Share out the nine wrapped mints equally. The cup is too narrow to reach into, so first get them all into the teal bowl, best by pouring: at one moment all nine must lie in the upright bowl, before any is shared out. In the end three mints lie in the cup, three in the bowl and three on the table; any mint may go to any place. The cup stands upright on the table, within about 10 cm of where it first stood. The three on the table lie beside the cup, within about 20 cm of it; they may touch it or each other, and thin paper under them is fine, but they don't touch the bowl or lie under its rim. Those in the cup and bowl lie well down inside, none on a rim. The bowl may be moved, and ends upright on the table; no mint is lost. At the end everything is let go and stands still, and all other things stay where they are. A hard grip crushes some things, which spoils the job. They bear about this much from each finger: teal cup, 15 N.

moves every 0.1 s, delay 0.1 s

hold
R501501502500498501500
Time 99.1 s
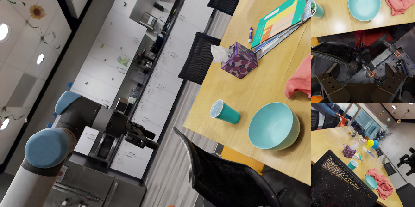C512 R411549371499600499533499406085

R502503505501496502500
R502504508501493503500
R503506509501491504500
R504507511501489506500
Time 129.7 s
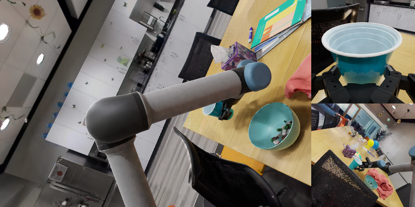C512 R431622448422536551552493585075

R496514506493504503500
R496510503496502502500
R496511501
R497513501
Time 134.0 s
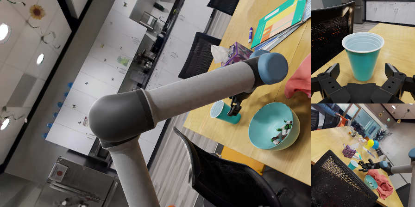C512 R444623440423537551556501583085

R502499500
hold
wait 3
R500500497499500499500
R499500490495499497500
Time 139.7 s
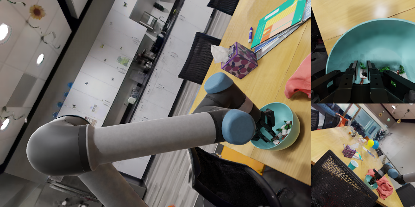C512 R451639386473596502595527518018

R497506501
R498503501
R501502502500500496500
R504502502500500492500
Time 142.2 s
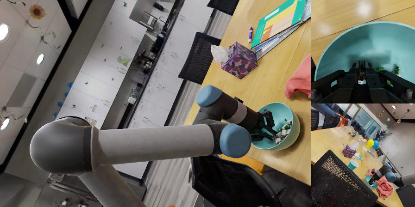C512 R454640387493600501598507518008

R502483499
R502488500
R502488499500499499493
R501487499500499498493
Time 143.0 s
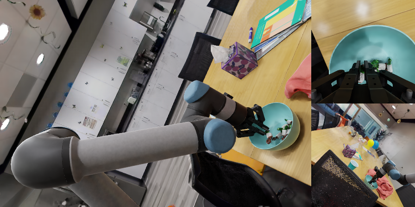C512 R454630386496600501598504519008

R500489499
R500489499500500498493
R500488499500500498493
R499483498499500497493
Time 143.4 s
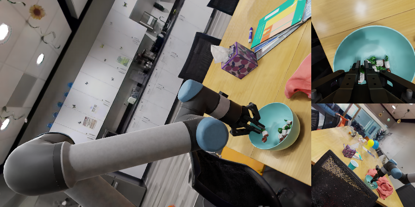C512 R454625386498600501598502519008

R499489499
R499496499
hold
hold
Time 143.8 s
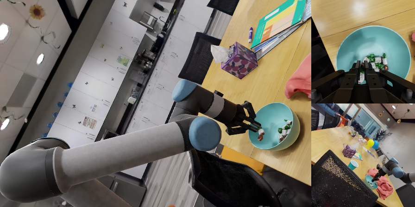C512 R454622386500600500598500519008

R500498507
R501493528
R500486557
R495479585
R484474603
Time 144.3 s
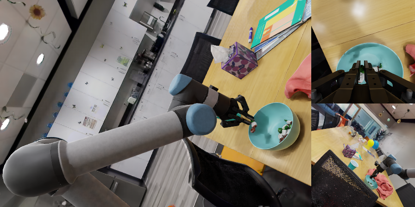C512 R454618399500600500598500519008

R470470612
R457470609
R450472597
R453477576
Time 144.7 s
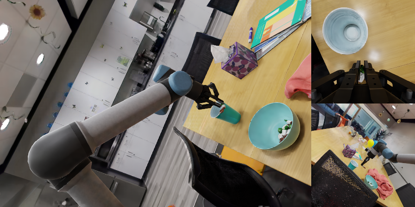C512 R442607438500600500598500519008

R466485548
R484495521
R496500505
hold
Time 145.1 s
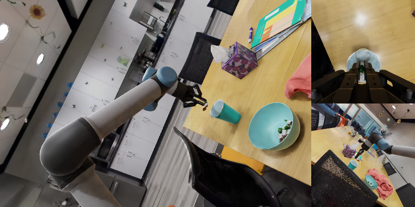C512 R431602454500600500598500519007

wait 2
R502504500
R503507499
R504509499
R504510498
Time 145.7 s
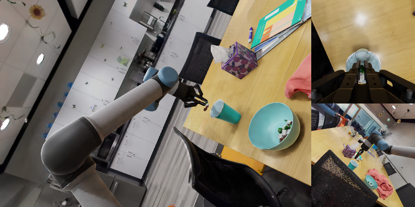C512 R431603454500600500598500519007

R504510498
R504510498
R505510498
R505510498
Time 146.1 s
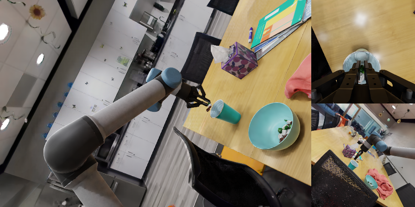C512 R432606454500600500598500519007

R503507498
R503507498
R503508498
R503508498
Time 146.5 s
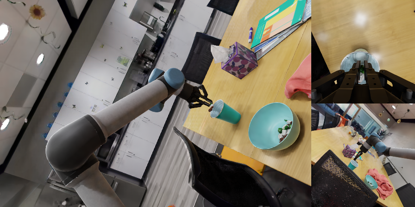C512 R433609454500600500598500519007

R503507498
R503506498
R503507498
R502505498
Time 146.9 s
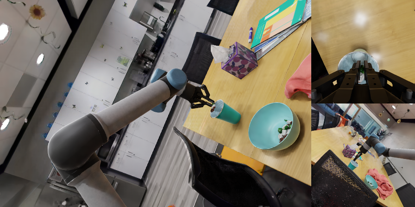C512 R434611454500600500598500519007

R502504498
R502502498
R501502499500500500514
R501501499500500500510
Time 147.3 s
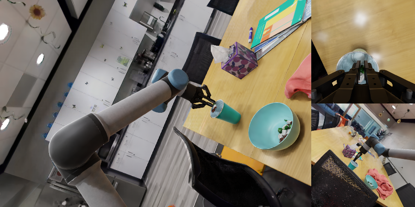C512 R434612453500600500598500519007

R500501500500500500510
hold
hold
hold
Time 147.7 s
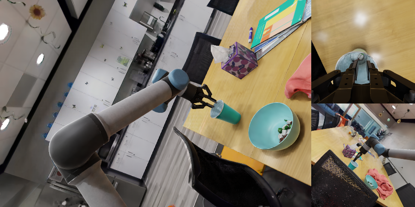C512 R435612453500600500598500519017

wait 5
R500497500
R500495500
R500493500500505500522
R500492501500510500522
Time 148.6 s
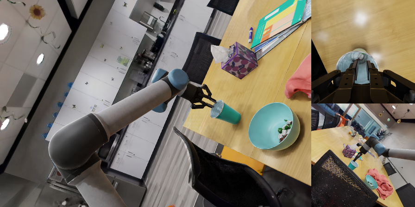C512 R434611453500600499598500518018

R501491501501515500521
R501490501501517500509
R501491501501516500500
R500492501500513500500
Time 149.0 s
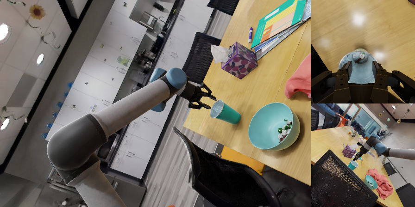C512 R434610453500600500600500500039

R501494501500507500500
R501495501
R501496501
R501496501
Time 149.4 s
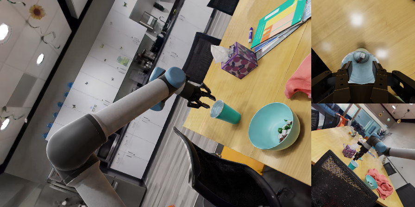C512 R434609453499600499600501492039

R501496501
R501497500
hold
hold
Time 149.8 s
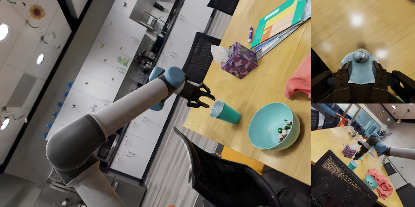C512 R434608453500600499600500492039

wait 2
R506502492
R521506471
R539512440
R551517411500502500500
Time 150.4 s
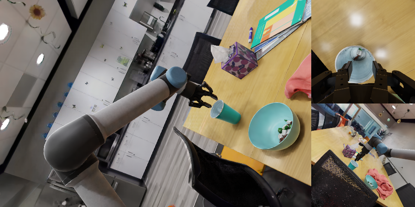C512 R439609447500600499600500492039

R550520391
R541521382501503499500
R527521382
R513519395500502500500
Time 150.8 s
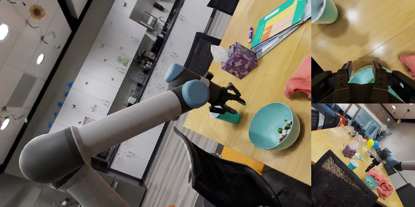C512 R457616408500600500599500489039

R503514417
R498509448
R498504477
R499502495
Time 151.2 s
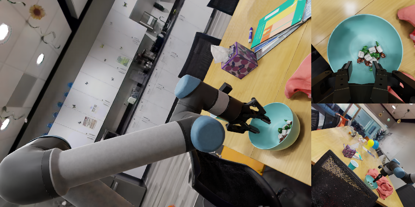C512 R459621381500600500599500487039

hold
hold
hold
R503505502501498497477
R506509506502495494477
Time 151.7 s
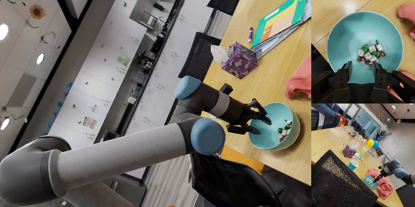C512 R459621380500600500599500488039

R507512507502494493478
R507512508502493493493
R507513508502493493500
R507513509502492493500
